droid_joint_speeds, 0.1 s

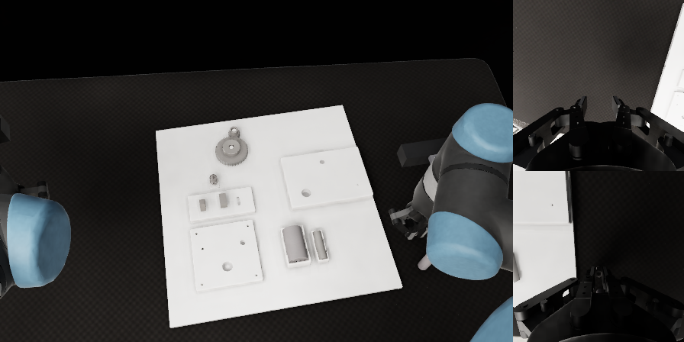R joints -201 -78 129 -141 -90 -30, 454 -280 37, 0 0 -100, 16 -99 0, 11. L joints -187 -93 125 -122 -90 -24, 422 331 141, 0 0 -100, 28 -96 0, 42. Camera 153 -8 760, 50 0 -87, -1 -100 0

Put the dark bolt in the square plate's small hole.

[0.00, -0.19, -0.07, 0.26, 0.00, 0.00, 1.00, 0.00, 0.00, 0.00, 0.00, 0.00, 0.00, 0.50]
